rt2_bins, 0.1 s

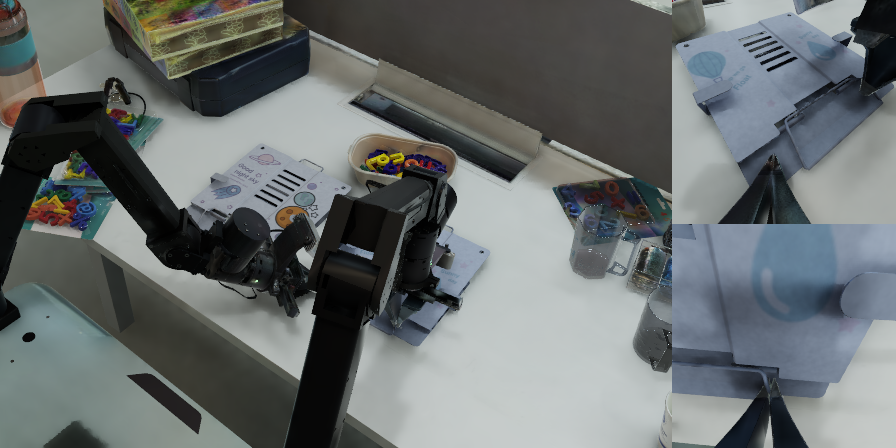R 373 -191 16, -11 2 -99, 16 -99 -4, 3. L 357 -51 12, 69 -48 -54, -57 -82 0, 0. Camera -370 -648 1054, 57 44 -70, 62 -79 1

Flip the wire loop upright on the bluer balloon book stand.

0 129 128 130 129 119 129 255 128 128 128 128 128 128 255
